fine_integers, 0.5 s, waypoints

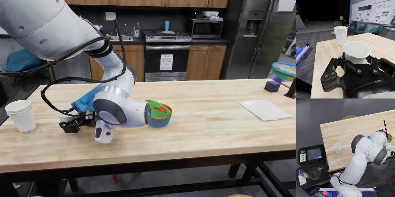R 447 -104 50, 22 92 -31, 97 -24 -2, 77. Camera -65 -459 459, 87 8 -49, 11 -99 2
44731,-10436,4966,-16439,-12748,-11708,7696

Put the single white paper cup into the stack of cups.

43590,-9905,8219,-16630,-12949,-11575,7714
